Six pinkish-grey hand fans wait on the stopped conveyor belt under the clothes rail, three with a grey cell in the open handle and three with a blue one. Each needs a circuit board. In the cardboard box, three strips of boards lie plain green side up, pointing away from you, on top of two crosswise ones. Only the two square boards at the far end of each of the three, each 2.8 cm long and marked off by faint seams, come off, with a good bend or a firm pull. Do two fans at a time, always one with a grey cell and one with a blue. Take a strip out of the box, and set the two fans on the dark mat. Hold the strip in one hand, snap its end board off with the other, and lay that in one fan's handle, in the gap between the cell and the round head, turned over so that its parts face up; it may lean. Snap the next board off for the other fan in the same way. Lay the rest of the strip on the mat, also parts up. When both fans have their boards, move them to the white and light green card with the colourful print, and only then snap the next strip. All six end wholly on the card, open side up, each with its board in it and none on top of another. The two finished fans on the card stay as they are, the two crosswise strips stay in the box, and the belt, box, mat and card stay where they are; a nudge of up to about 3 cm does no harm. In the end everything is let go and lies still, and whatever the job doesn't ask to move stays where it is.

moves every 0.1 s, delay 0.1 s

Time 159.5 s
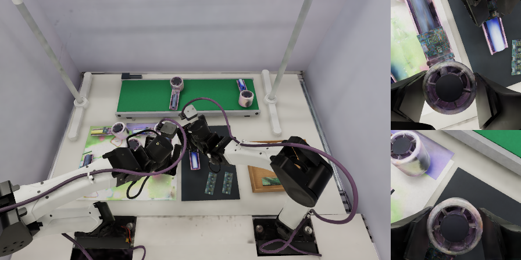C559 R491694364457553573584494555059 L475684330527574561595491469059

R473503491499502498490 L459495489500502504490
R468505490499502497490 L453498487499502504490
R473505490499502497490 L461497487499503504490
R474508489499502498490 L463496487499504504490
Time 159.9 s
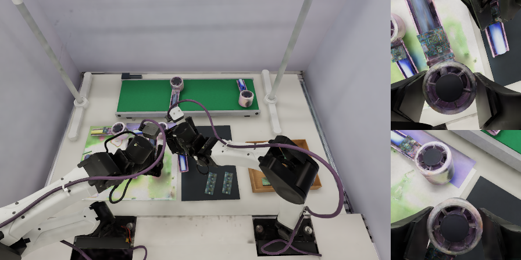C559 R480694361456554572583493556059 L463681329526573563596491472059

R477511491500503498490 L462499485498506504490
R474514492500503498490 L456499484498505504490
R479512493500503498490 L464500485498506504490
R485511494500503498490 L467499484498507503490
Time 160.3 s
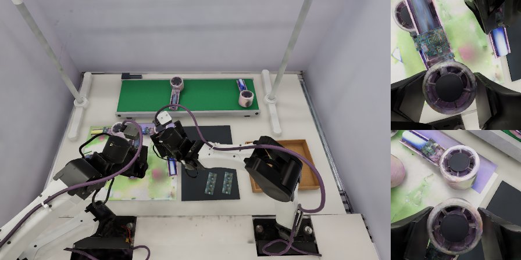C559 R472697359456554572583493556059 L452680327524573564596491474059

R491509496501503498490 L467500483497509503490
R492510499501504498490 L460501483497508503490
R494509499501503498490 L473500484498509502490
R497507499 L481510485499513501490
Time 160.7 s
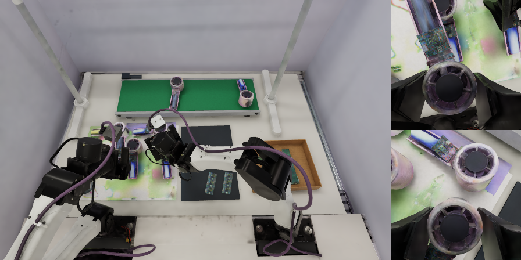C559 R468701357457555572583493555059 L435679324517575565598493482059

R500505500 L486519487500515500490
R501502501 L487520489501513500490
L492527492501512500490
L504527497503515500490
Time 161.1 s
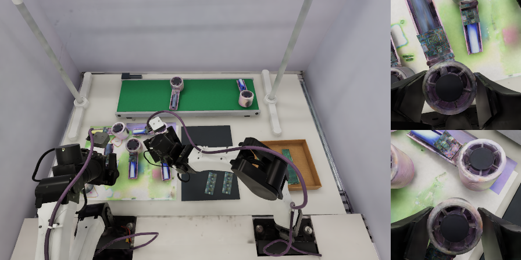C559 R467702357458556572583492555059 L428686321517577562598493481059

L507528500503514499490
L503522504505509499490
L502509508507508499490
L502506509508507500490
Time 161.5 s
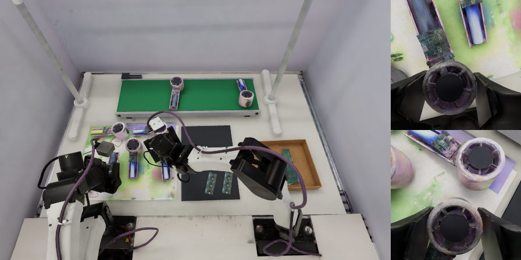C559 R468703357459556572584492554059 L429696318522579557596492474059

L503504509507507500490
R499498501 L503506508506506499490
R500498501 L503505507505505499490
L503504507505504499490
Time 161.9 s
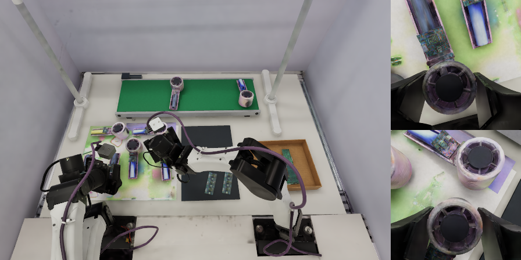C559 R468703357460555573584491553059 L428700319523578559596493473059

L504504507505505499490
L504501506505505499490
L504500506505505499490
L504500506505504499490
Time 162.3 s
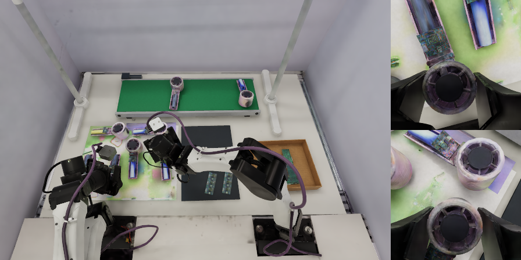C559 R468703357460555573584491553059 L428703319523578559596493472059

L504499506505504499490
L504497506505504499490
L504495506505504499490
L504495506505504499490
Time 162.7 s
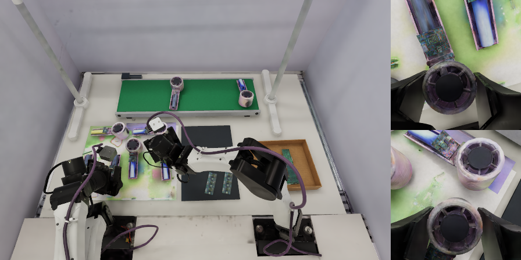C559 R468703357460555573584491553059 L428704319523577559596493472059

L504495505504504499490
L504495504504504498490
L504495504504504499490
L503496503503503499490
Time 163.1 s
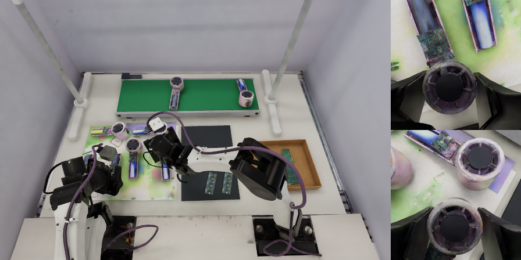C559 R468703357460555573584491553059 L428703320524576560595493471059

L503497502502502500490
L502499501
hold
hold
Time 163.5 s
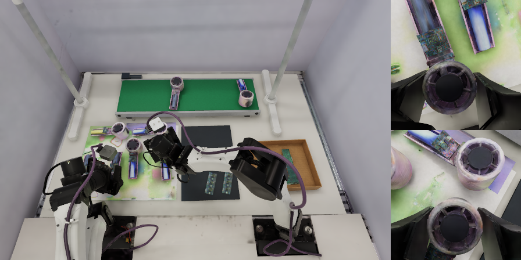C559 R468703357460555573584491553059 L428703321525575562595493469059

hold
hold
R499502500 L500503500
R500505500 L499506500
R499508499 L499509500
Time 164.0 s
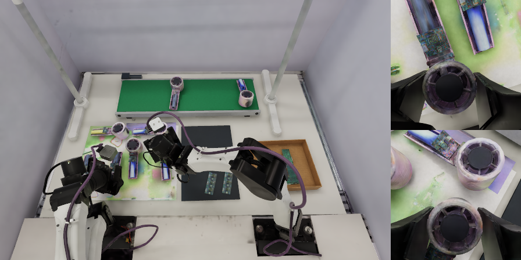C559 R468703357460555573584491553059 L429703321526574562595494468059

R500511499 L499511499
R501512499499500500520 L499508499499499500520
R502513499499500499520 L499504500500499500520
R503514498499500498519 L499501500500499500519
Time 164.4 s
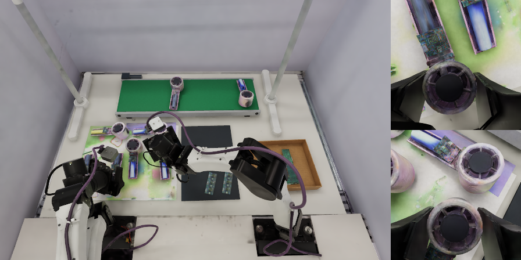C559 R466701358458553574584493553075 L429705321526574562595494468075

R504516497498500497500 L499502499
R506517497498500496500 L500503497
R506518497498500496500 L500504497
R506517496498500496500 L500504497
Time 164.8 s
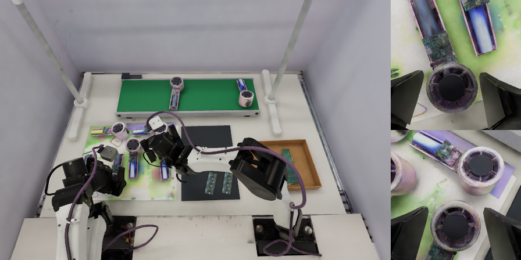C559 R466701358458552574584493553077 L428705321525574563595494468077

R506511496498500497500 L500500496
R507502495498500497500 L499497496
R507484493 L499485493
R508469490 L498475491
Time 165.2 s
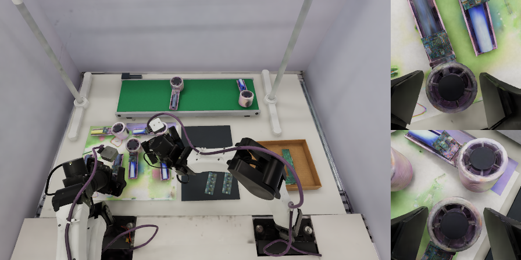C559 R467704357459554573584492553077 L429705321526574562595493469077

R508454489 L497460491
R506438490 L497451492
R512434500501500504500 L503454500500503500500
R520438510501501504500 L509461507499503499500
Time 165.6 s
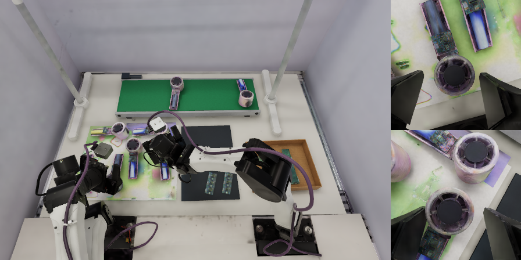C559 R470696355460557572584490554077 L427693320523573564595495470077

R532452518500501504500 L515472518498504499500
R539463523 L516478526499501500500
R544472524499500501500 L512480535501497501500
R534482513 L503481533504494502500
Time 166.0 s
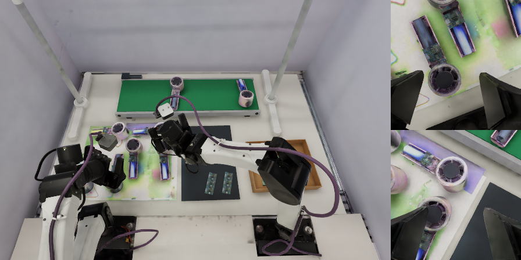C559 R480685363461554574587495549077 L434688324532575558591491460077

R532483510498497499500 L502478540506493502500
R532482511498496500500 L504477545508493503500
R538480514498496500500 L509475552508495503500
R533480512499497500500 L508477545508496503500
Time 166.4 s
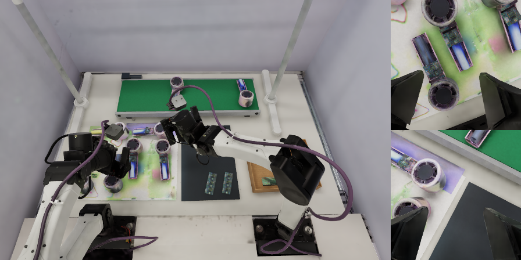C559 R488684367462556573587496548077 L437686332532575558592491461077

R533480513500497500506 L507476548509495502505
R531482511500496500506 L508474549510495502505
R536485512499495500500 L512472554511497502505
R532485510499496500500 L509473547511497502500
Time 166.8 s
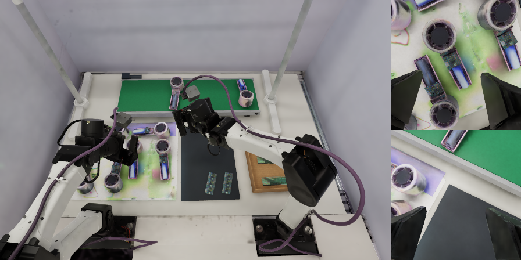C559 R498680374462556573588498547082 L442684342531575558592492460082

R533483512499496500500 L509476547510496502500
R531483511499495500500 L510476547510497501500
R534483513499495500500 L515473554511498501500
R529482510500495501500 L512476547510497501500
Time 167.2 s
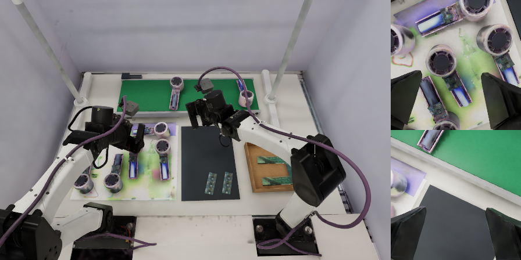C559 R511679381463558572589500545082 L447682355532573560591494459083

R530479512501496501500 L512476547510497501500
R528476512501495502500 L513475548510497501500
R532475515501495502500 L515474554510498501500
R526474513502495502500 L512477546509498501500
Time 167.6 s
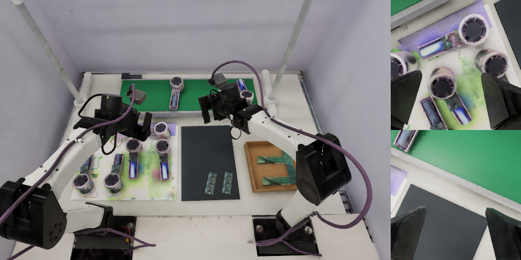C559 R520679385464560572590501544082 L451681364533572562591495458083

R525471516503495502500 L512478545509498501500
R524471516503494503500 L513477546509498501500
R528471519503494503500 L517475553509499501500
R524476516503495502500 L514478545509498501500
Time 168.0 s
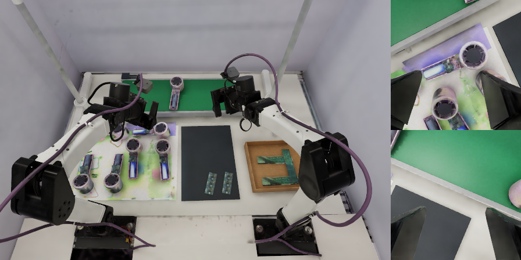C559 R531677391464560571590504542082 L456679375533570563590497456083

R525486517501496501500 L513479544508498501500
R522495516500495501500 L514479544508498501500
R526502519499494501500 L517477552509499501500
R523502516500495501500 L514481543508498501500
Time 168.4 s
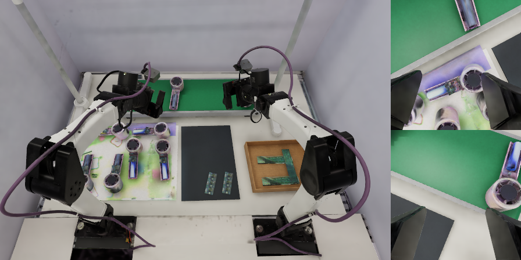C559 R541674397464559572591505541082 L461677387535568565589498455083

R525501517500495501500 L513486541507498501500
R522500518501494501500 L514487543508498502500
R525500522502494502500 L517487550508499501500
R520499517502495501500 L514488541508499501500
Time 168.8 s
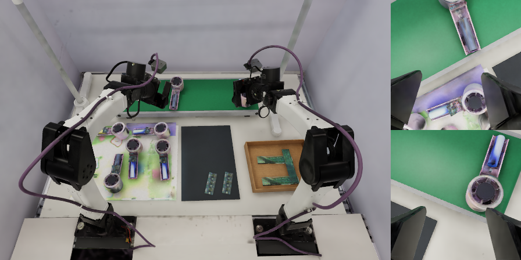C559 R552679403464561571591507540082 L467677400535566566589499453083

R515498513502495501500 L513492540508499501500
R507492511503494501500 L514493541508499502500
R505489512504494502500 L517493549509500502500
R503489511504494501500 L515493543509500502500
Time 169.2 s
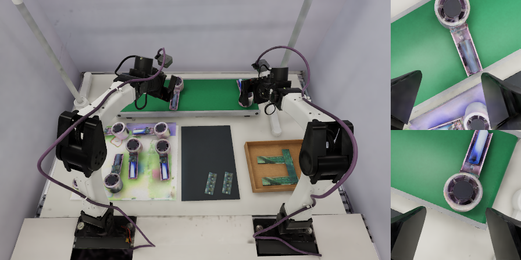C559 R558683406464562570592509539082 L472679410536565567588500453083

R503490507503495501500 L512495537508500502500
R499488506503495501500 L510492532508499502500
R496486504504495501500 L511488533509499502500
R495486504504495501500 L510489529508499502500
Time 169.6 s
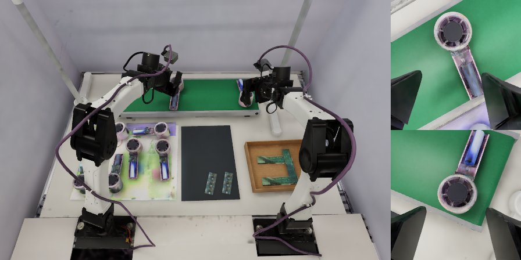C559 R560683407464561570591509539082 L475682418537563568588501452083

R496488503503495500500 L508490525507499502500
R496487503503495500500 L505489522507499502500
R497488503503496500500 L502488518507499502500
R498493501502497500500 L502488516506499502500
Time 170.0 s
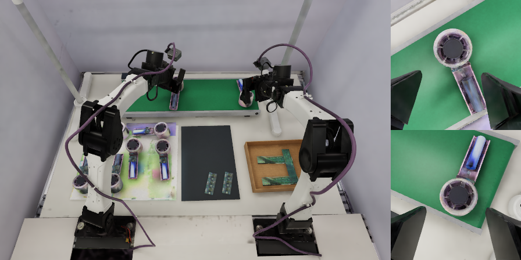C559 R559680408462559571590508542082 L478684423538562569587501451083

R500499498 L503488516506499502500
R500500498 L504488518506499502500
R501501498 L504490517506499502500
L503491515505499502500
